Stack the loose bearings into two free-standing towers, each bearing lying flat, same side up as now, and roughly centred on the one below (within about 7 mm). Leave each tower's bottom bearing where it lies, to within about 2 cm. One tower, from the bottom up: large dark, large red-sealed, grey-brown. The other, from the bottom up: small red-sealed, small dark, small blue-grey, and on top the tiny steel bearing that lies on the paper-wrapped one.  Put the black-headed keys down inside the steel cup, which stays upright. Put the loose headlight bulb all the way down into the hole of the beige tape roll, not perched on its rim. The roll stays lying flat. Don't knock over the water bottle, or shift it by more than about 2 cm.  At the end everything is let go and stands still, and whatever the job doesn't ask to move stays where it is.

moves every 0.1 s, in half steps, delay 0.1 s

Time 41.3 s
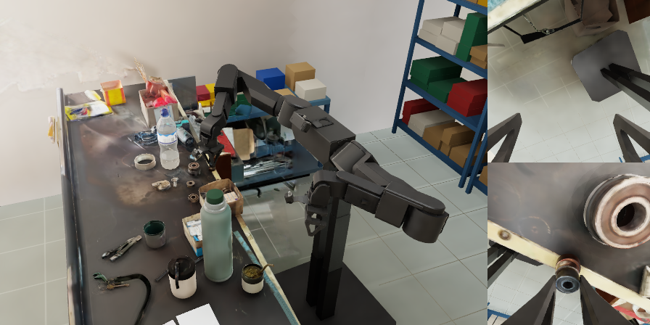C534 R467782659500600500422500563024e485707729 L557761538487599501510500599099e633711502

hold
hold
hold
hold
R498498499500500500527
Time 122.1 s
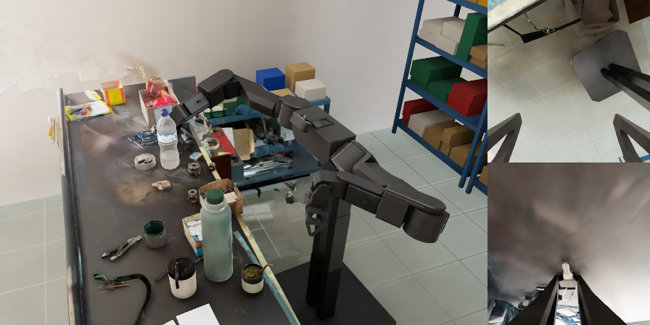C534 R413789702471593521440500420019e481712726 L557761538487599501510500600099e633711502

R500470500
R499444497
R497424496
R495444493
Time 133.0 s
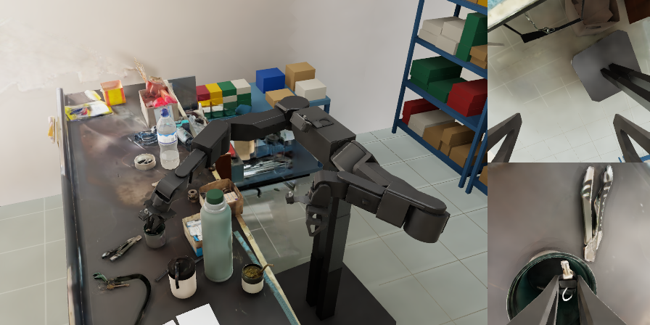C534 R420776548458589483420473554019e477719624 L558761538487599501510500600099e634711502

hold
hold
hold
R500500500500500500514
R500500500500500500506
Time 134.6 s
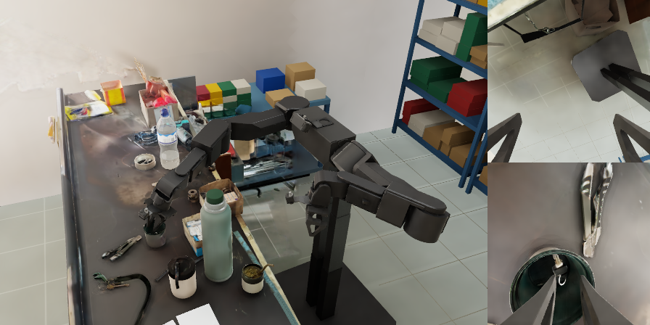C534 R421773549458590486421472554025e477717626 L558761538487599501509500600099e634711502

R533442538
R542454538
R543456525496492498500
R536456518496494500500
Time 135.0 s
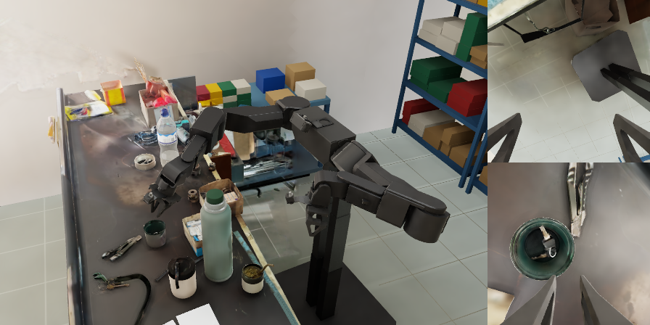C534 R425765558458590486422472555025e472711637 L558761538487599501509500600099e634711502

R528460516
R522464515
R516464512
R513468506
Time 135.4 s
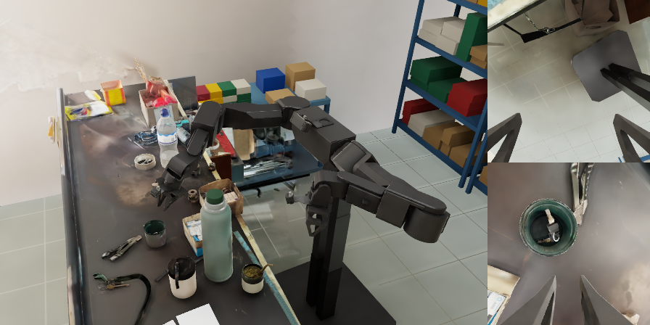C534 R430762562458590485421472554025e470709643 L558761538487599501509500600099e634711502

R509468504
R508470506e505464512
R507466508e507460512
R500464513501500507500
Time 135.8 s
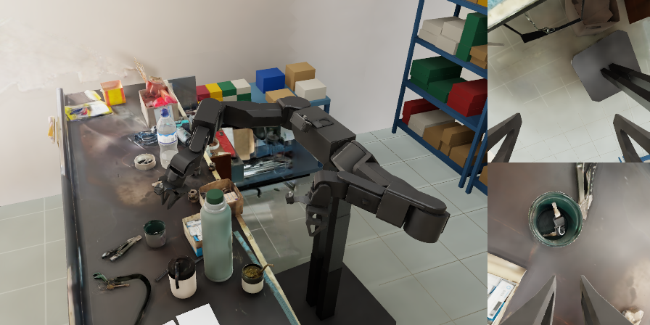C534 R433761563460590484420474554025e470706646 L558761538487599501509500600099e634711502

R503474512
R503480508
R498478504
R497478501
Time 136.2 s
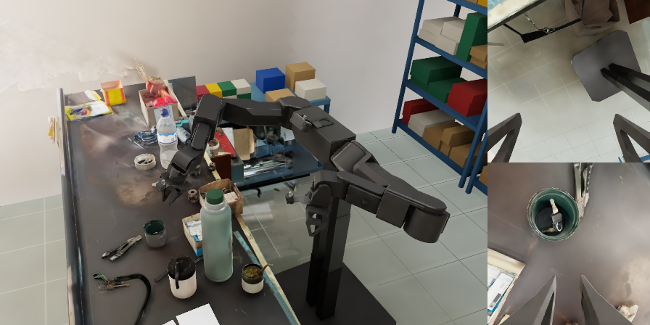C534 R434759565459590484420473554025e470704647 L558761538487599501509500600099e634711502

R497480501
R496480500
R495480502
R495482502
R497490501
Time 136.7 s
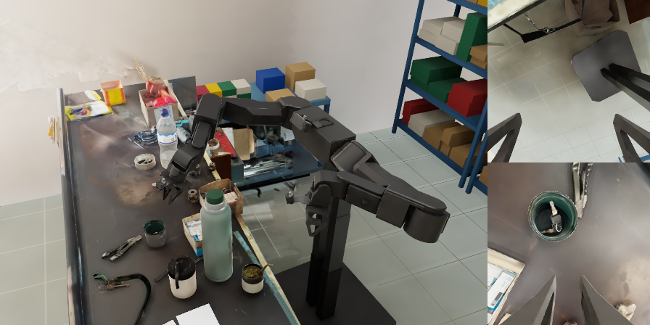C534 R434757565458589484420473554025e470703647 L558761538487599501509500600099e634711502

hold
hold
hold
hold
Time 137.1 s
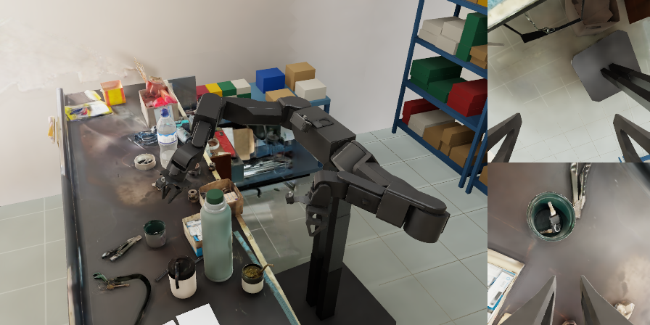C534 R434757565458589484420472554025e470702648 L558761538487599501509500600099e634711502

hold
hold
hold
hold
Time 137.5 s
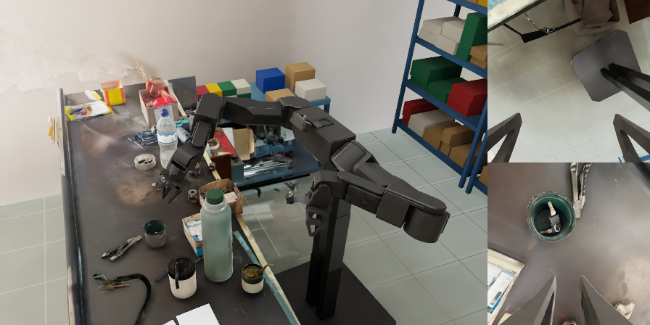C534 R434757565458589484420472554025e470702648 L558761538487599501509500600099e634711502

hold
hold
hold
hold
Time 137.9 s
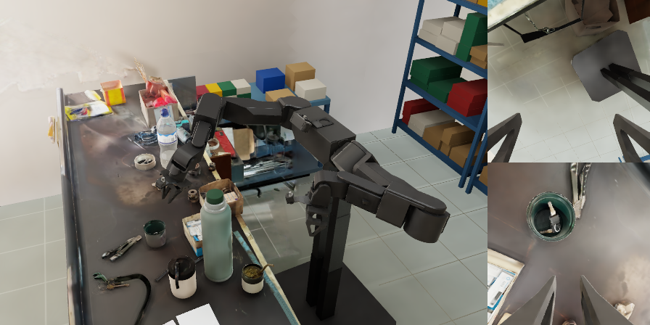C534 R434757565458589484420472554025e470702648 L558761538487599501509500600099e634711502

done
